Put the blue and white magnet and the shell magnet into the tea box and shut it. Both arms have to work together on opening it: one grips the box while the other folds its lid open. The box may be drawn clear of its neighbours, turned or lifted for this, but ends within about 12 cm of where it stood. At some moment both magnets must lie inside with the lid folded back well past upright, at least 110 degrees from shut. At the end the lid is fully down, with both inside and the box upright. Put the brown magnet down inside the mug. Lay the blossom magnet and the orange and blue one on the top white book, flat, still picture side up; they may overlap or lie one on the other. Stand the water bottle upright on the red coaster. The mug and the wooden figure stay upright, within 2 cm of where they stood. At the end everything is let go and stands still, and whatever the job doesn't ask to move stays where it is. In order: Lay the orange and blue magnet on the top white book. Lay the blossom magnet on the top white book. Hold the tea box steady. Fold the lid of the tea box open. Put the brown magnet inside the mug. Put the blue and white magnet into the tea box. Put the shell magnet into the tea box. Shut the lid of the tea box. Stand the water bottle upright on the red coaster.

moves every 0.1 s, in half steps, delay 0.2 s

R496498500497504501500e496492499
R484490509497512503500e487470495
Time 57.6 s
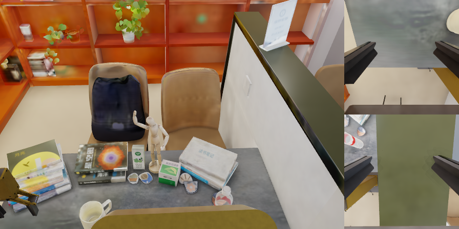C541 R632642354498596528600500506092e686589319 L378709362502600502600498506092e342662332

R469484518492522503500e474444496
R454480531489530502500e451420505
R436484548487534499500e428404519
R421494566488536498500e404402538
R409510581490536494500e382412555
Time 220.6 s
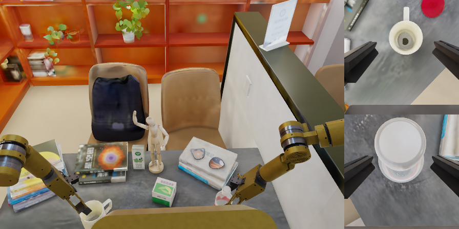C541 R550722383462591518544500590089e643599365 L425711375519597517567500426089e350651344

R500502500500500500460
R498500499500500500471e504508501
R500500500500500500490
R499500497500500500493
R500500500500500500493
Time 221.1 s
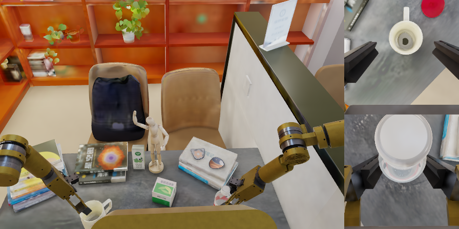C541 R549723383462591518544500590057e643600366 L425711375519597517567500426089e350651344

R500500500500500500493
R502488501
R500476500
R499470502
R499470504
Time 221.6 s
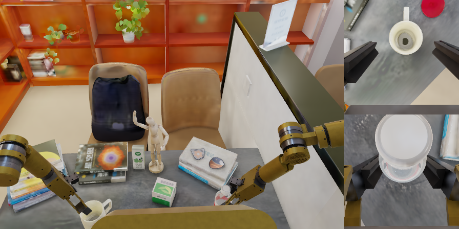C541 R549721383462591518544500590057e643600365 L425711375519597517567500426089e350651344

R497470503
R497480501
R499492502e509508499
Re506512500
R498500499500500500504
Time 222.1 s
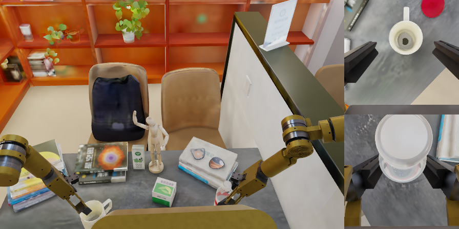C541 R549716383462591518545500590057e644597364 L425711375519597517567500426089e350651344

hold
R500500500500500500490
R496500505498502499490e492500503
R480502514495506496504e461492513
R456506519491510490500e418486524
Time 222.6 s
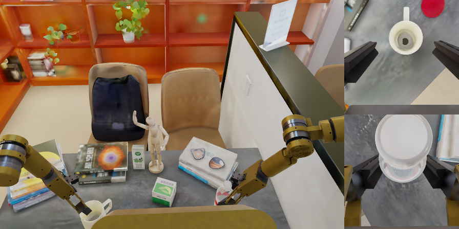C541 R549715384462591518545501589057e643598365 L425711375519597517567500426089e350651344

R430506514486512486500e384488528
R406508500484510487500e365494523
R386508479484508492500e359500514
R383508463484506496500e369508505
R399506457486504497500e394512498
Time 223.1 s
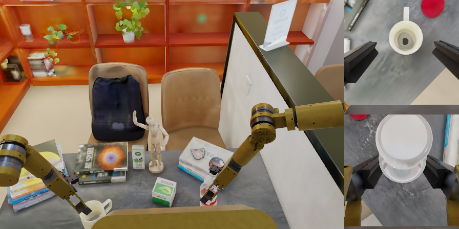C541 R532716387471595511555507584057e621596369 L425711375519597517567500426089e350651344

R436506467491502496490e431512497
R474504484e471506497
R495502496500498500504
hold
hold
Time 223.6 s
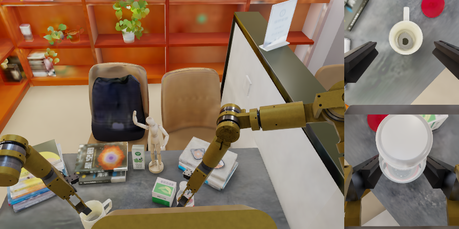C541 R514717379473596503557513581057e600598369 L425711375519597517567500426089e350651344

R501500498500500500490
R475502503504496501490e482504497
R413504516510484506504e435514492
R343508512520470510500e386528478
R309510495525464512500e362540464
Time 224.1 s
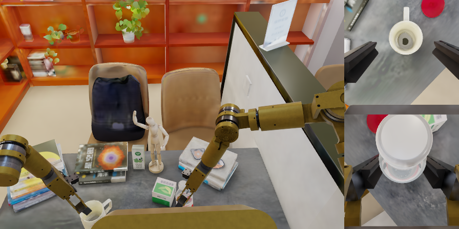C541 R510717381472596505554511583057e597599369 L425711375519597517567500426089e350651344

R316508472523466513500e375542456
R376508467513476509500e417532466
R451508477505490504500e465514484
R492504493500498500490
R498500499500500500504
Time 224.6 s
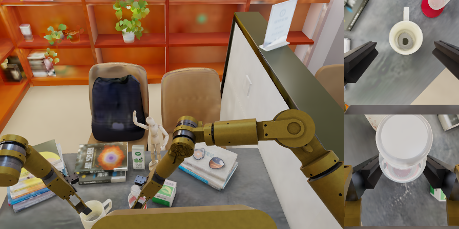C541 R470718379460591512530500595057e571606361 L425711375519597517567500426089e350651344

hold
hold
R501510498
R500518500
R501522498
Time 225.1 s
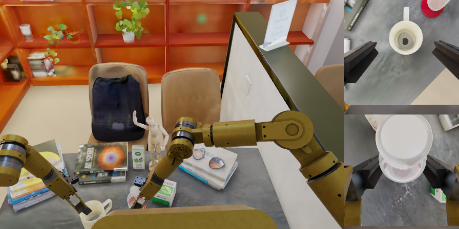C541 R470718379459590513530500595057e571607361 L425711375519597517567500426089e350651344

R501516498500500500490
R501512498500500500504
R500512500
R501508498500500500535
R501504498500500500535
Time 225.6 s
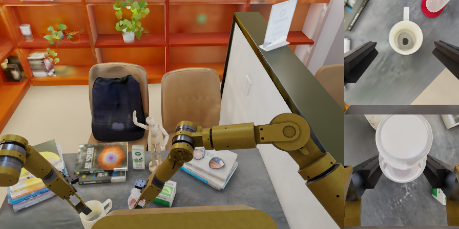C541 R470722380459590513530500595057e571609361 L425711375519597517567500426089e350651344

R499502497498500499525
R498500499500500500507
hold
hold
hold
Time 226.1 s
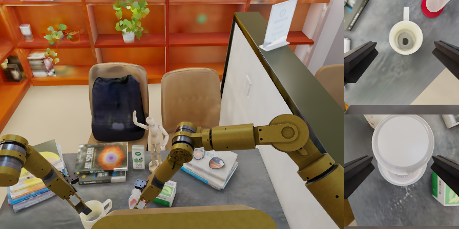C541 R470723379459591512530500595090e570610361 L425711375519597517567500426089e350651344

R500488500
R500476500
R499470502
R499470502
R499470502
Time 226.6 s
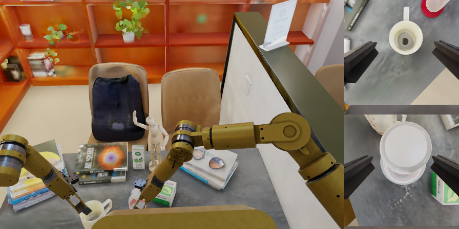C541 R470720379459591513530500595090e570608361 L425711375519597517567500426089e350651344

R499482502
R499494502
hold
hold
hold
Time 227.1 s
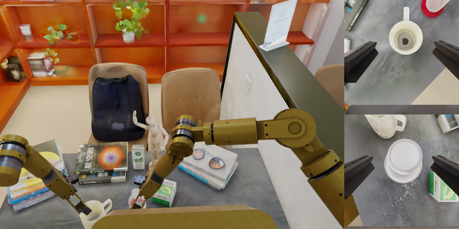C541 R470715379459590513530500595090e572604361 L425711375519597517567500426089e350651344

R511488500e507490503
R537460499498500499500e534458507
R565424493e562422507
R584400487e585400503
R590394479e592400495
R580410477e584416487
R549440485e556446487
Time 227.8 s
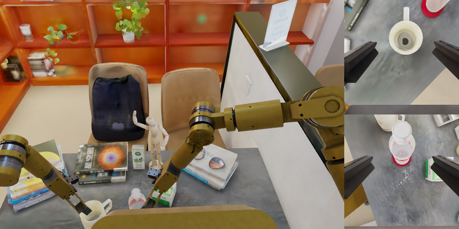C541 R487698374460591511530501595090e585589362 L425711375519597517567500426089e350651344

R519474496e522478493
R503492503
hold
hold
hold
